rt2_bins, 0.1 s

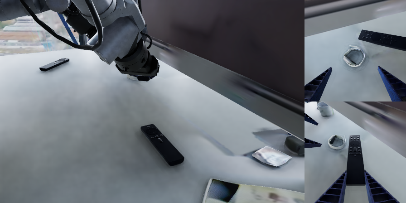R 549 -2 61, 52 64 -56, 77 -63 0, 38. L 537 164 73, 67 -21 -71, -29 -96 1, 103. Camera 214 -710 348, 41 80 -43, 89 -45 1

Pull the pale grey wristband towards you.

0 128 129 128 128 128 128 255 128 128 128 128 128 128 0
